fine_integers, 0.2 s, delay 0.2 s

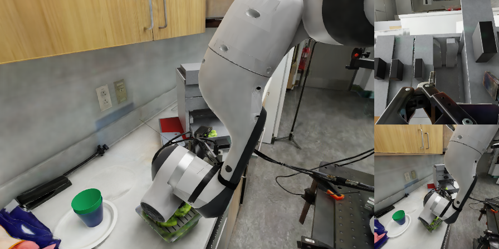R 540 -8 179, 16 -99 4, 5 -3 -100, 68. Camera 241 512 545, 53 -70 -47, -80 -59 -3
53965,-801,17851,-1153,20813,-21491,6845

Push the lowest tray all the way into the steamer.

58977,-6266,17493,-1381,21207,-21787,6842
